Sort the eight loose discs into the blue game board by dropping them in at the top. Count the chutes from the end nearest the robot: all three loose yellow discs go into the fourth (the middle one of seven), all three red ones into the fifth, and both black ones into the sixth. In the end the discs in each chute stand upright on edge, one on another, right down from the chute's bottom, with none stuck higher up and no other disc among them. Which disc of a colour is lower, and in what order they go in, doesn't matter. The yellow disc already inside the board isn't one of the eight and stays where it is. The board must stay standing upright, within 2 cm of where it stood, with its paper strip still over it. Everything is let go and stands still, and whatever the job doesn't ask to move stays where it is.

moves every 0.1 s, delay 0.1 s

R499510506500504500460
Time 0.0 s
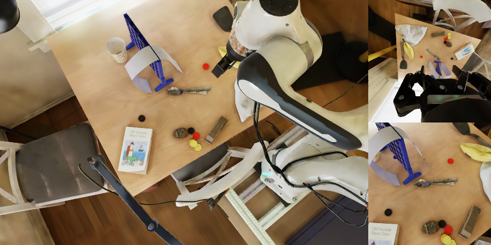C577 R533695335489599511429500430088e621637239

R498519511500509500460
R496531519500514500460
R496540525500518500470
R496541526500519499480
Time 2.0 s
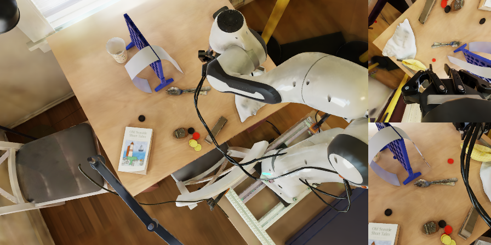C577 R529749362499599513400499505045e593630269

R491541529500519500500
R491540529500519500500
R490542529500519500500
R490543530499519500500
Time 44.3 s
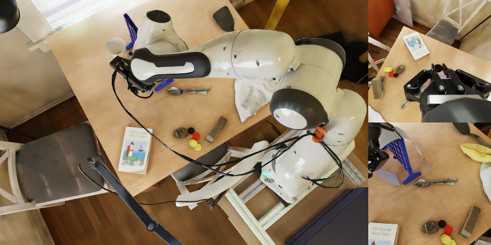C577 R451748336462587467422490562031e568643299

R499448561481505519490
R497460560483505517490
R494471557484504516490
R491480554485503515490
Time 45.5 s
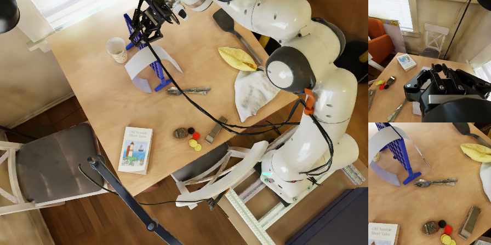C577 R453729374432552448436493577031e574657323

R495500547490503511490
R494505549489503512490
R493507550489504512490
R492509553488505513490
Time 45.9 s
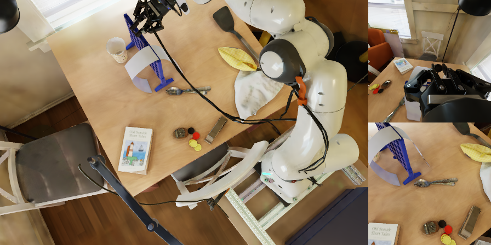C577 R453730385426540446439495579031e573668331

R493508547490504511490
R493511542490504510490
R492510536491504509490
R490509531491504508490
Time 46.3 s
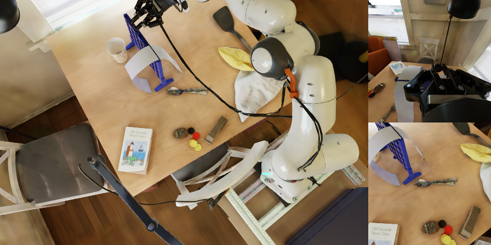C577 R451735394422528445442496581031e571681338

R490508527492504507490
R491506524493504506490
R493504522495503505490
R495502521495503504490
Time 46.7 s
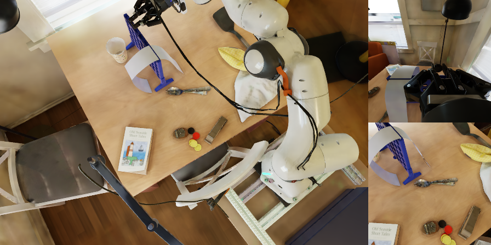C577 R449739399419521445443498582031e569692341

R497502520496503504490
R498502520496503504490
R498503520495503504490
R499501518496503504490
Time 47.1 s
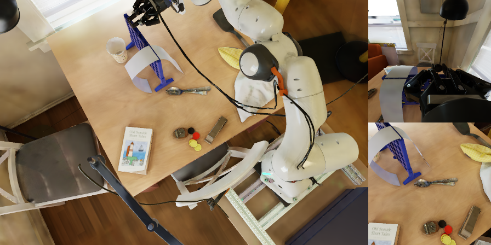C577 R447741401418518445444499583031e567699341

R500499516497503503490e496524501
R502498514497503502490
R503496513498503502490
R504496513498503501490
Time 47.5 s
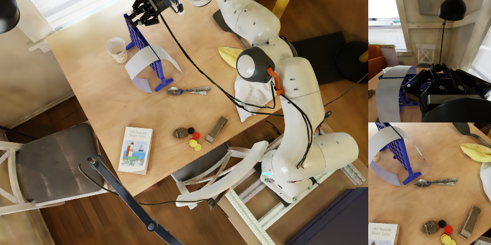C577 R446742402418516445444500583031e566703341

R504496512498502501490
R504497511498502501490
R503498508
R502500505
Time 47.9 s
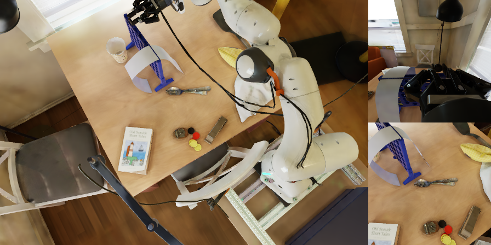C577 R447741404417515446446500584031e566705341

R501500501
hold
hold
hold
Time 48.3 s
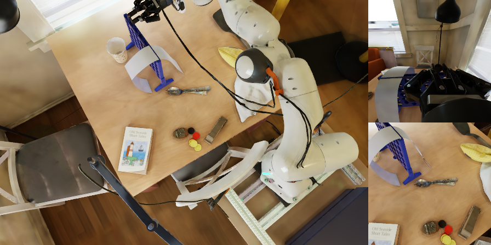C577 R447741405416513447447501585031e566707341

hold
hold
hold
R500502498
R500503497
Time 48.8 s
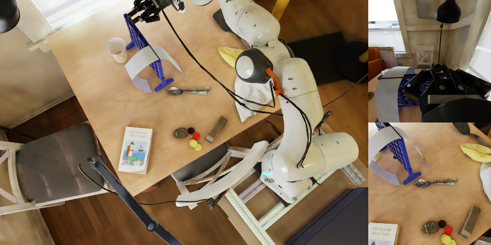C577 R447741405416513447446501584031e566707341

R499503497
R499504497
R499506497
R499508497
R500510498
R500511498
R500512498
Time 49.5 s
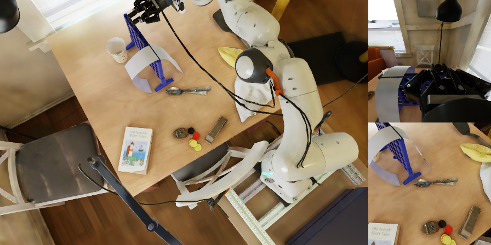C577 R447742405417514446446501584031e565707341

R500512498
R499511499
R499509499
R499507499
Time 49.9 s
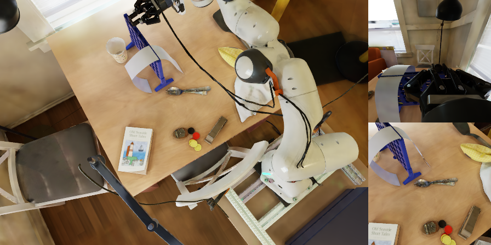C577 R447743404417514446446502584031e565708341

R499506500
R499505500
R499505500
R499505500
R499504500
R499503500
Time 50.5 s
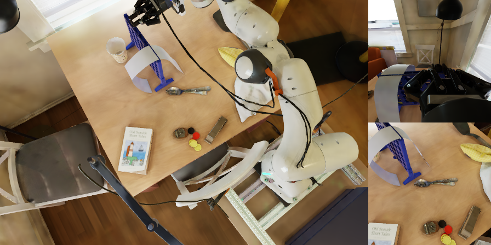C577 R447744404417514446446501584031e565708341

R499502501
hold
hold
hold
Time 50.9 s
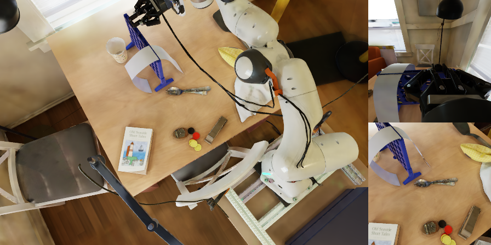C577 R447745404417514446446501584031e565708341

hold
hold
hold
R500498500501500500518
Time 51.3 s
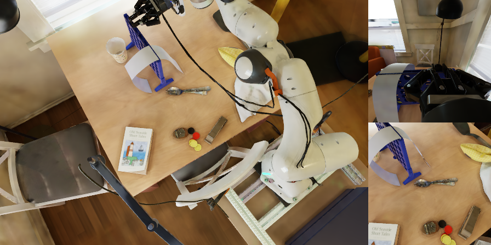C577 R447745404417514447446501584031e565708341

R500498500501500500518
R500498500500500500518
R500498499500500500510
hold
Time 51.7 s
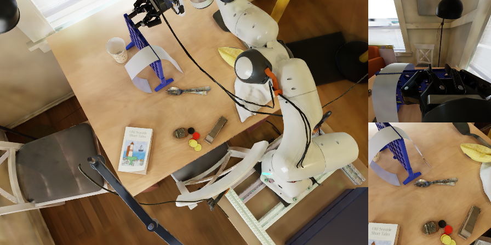C577 R447745404417514447446500584048e565708341

hold
hold
hold
hold
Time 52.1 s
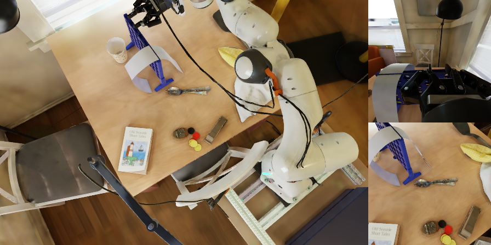C577 R447745404417514447446500584049e565708341

hold
hold
R507491497503497500500
R512481493507495500500
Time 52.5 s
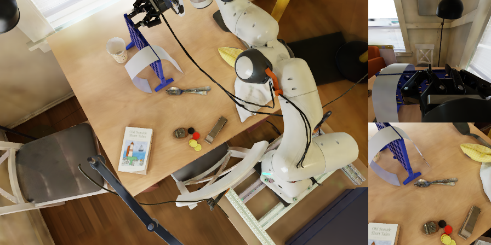C577 R447745404417515447446500584049e566706341

R524469481513490499500
R534461468517485498500
R540466459518483496500
R542475453518483495500
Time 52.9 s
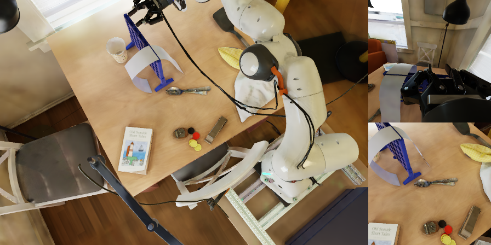C577 R450736401420520443441489580049e568697341

R540485452516484495500
R539495449515485495500
R538501447515485496500
R536503448515485496500
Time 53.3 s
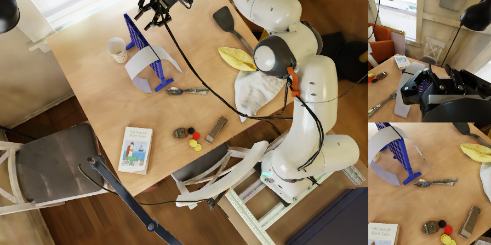C577 R459730390429532437430478568049e574678337

R534505448516486496500
R532506449516486496500
R530507451516487496500
R529509451517487497500
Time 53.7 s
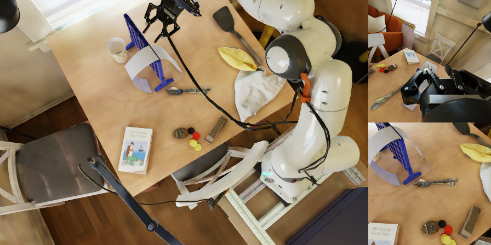C577 R468731377438542434422471555049e578665331

R528511452518486497500
R527512453517487497500
R526513453517486497500
R525514453517486497500
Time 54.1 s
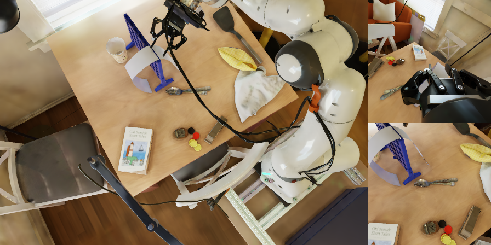C577 R475735364446552434416466542049e580653322

R524513455517486498500
R522514454518486498500
R521515454518485498500
R520515456518485498500
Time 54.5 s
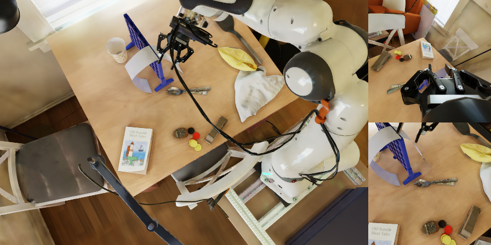C577 R482740352454563437411462527049e582645312

R520517456518485497500
R519518456518485497500
R518518458518485498500
R517518458518485498500
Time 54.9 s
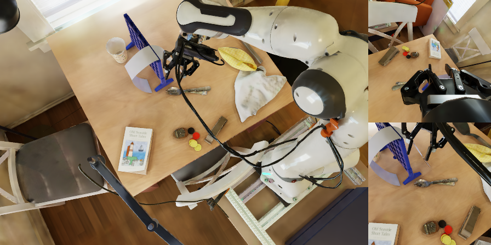C577 R489746340462572442409461511049e583638300

R516519458519484498500
R515518460518484498500
R515520460518484498500
R514521461518483498500
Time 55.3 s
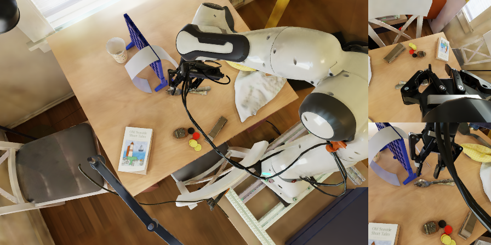C577 R495753329470581450408462495049e583634289

R513520462518484498500
R512521462518483498500
R511522462518483498500
R509521464518484498500
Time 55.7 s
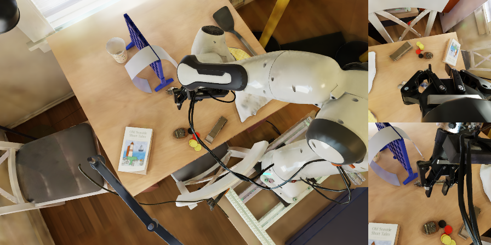C577 R501761319477589460408466478049e583631278

R507523464517484499500
R506524464517483499500
R504523465516483500500
R502525466516483500500
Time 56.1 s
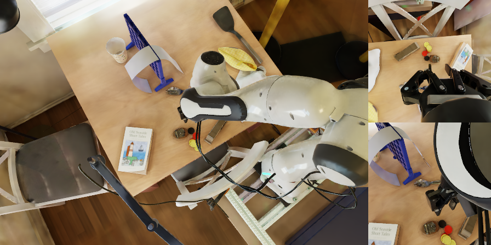C577 R506771309484595472411474462049e584631269

R500527466516483500500
R498527467515484500500
R497530467515483500500
R494533468514483500500
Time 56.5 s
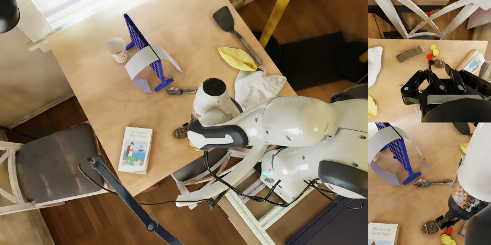C577 R512780302489598487416483448049e583631266

R490534467512485500500
R484527470506488501500
R479525473503490502500e477511555
R477523478502492503500
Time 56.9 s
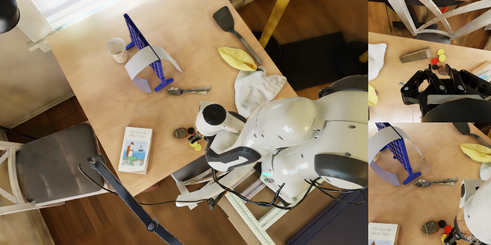C577 R516789297493600502423496436049e580631271

R477523480502493502500
R478522481502493502500e467516536
R478521485502493501500
R478519489503494501500
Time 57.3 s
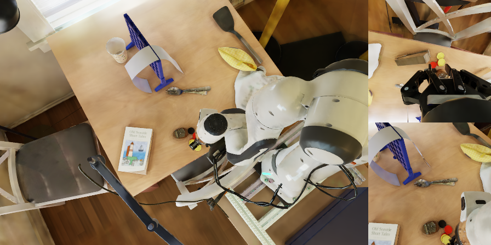C577 R517794294492600504427497432049e577633281

R477517493503495500500
R477516495503495500500
R477515497503495500500
R478515498503495500500
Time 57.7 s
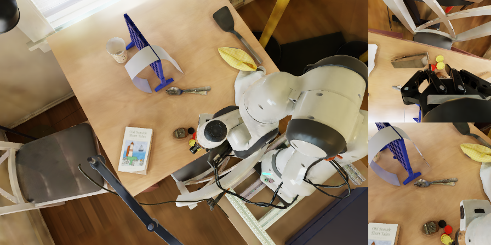C577 R517797291492599506428499430049e572635284

R479512499503495500500
R480510500502496500500
R480508501502496501500
R480507501502496501500
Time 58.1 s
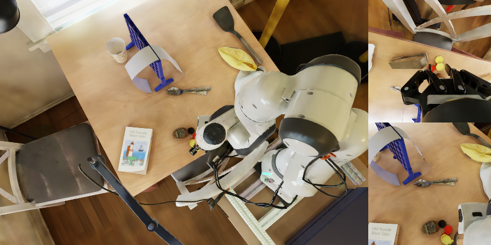C577 R516799291492599507429500429049e569637285

R481506501502496501500
R480506500501497501500
R482506501
R486504502
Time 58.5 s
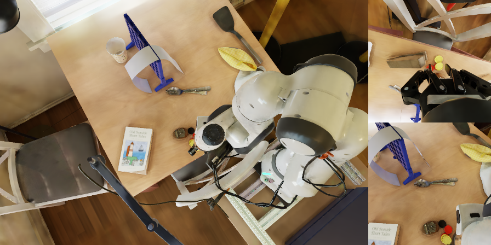C577 R514799291491599508431500428049e567638285

R491503502
R496501501
hold
R501497500
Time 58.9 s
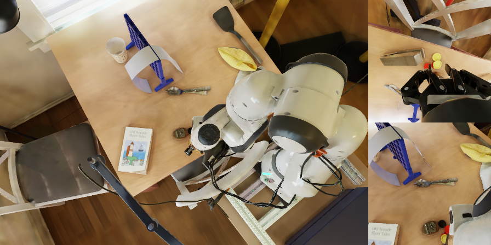C577 R511801291491599508431499427049e564639287

R502497500
R502497501
R502497501
R502497501
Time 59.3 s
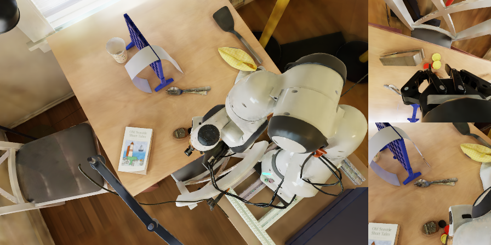C577 R511801291491599508432500427049e564639287

R502496501
R501497501
R502497501
R502498500
R503499500
R503499499
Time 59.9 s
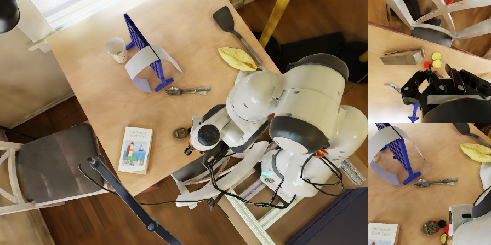C577 R511800291491599509432500427049e565639286

R502500500
hold
hold
hold
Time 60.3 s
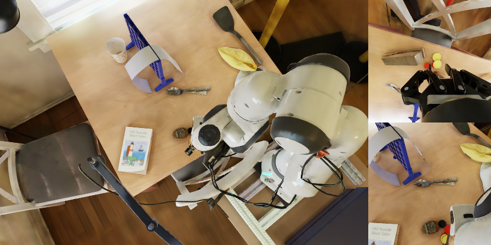C577 R511800291491599509431500428049e565639286

hold
R500504499
R501506498
R501509498
